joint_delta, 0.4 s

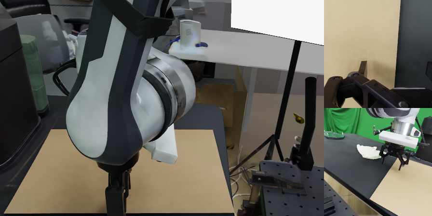R joints -6 22 -9 -143 12 163 -38, 433 -142 23, -2 -1 -100, -19 98 -1, 84. Camera 281 261 476, 16 -86 -49, -98 -19 0

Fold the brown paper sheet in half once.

R484512515510512512485500
